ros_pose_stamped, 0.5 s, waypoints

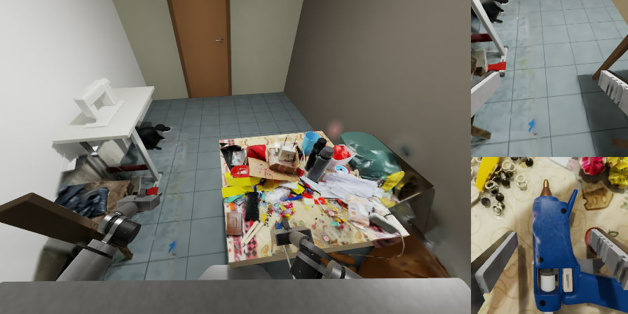R 359 -222 27, 49 6 -87, 13 -99 0, 57. L 517 428 97, 76 1 -65, 1 -100 0, 78. Base. Camera 85 -3 819, 69 0 -72, -1 -100 0
right_pose: {position: {x: 0.3591, y: -0.2217, z: 0.0268}, orientation: {x: -0.965, y: -0.063, z: -0.254, w: 0.016}}
right_gripper: {position: 0.0575}
left_pose: {position: {x: 0.5167, y: 0.4277, z: 0.0974}, orientation: {x: -0.907, y: -0.005, z: -0.421, w: 0.004}}
left_gripper: {position: 0.0776}
base: {forward: 0.0000, left: 0.0000, turn_left: 0.000}

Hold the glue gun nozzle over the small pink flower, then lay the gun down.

right_pose: {position: {x: 0.3642, y: -0.2230, z: 0.0177}, orientation: {x: -0.965, y: -0.062, z: -0.254, w: 0.016}}
right_gripper: {position: 0.0000}
left_pose: {position: {x: 0.5167, y: 0.4275, z: 0.0970}, orientation: {x: -0.907, y: -0.004, z: -0.420, w: 0.004}}
base: {forward: -0.0007, left: 0.0002, turn_left: -0.001}
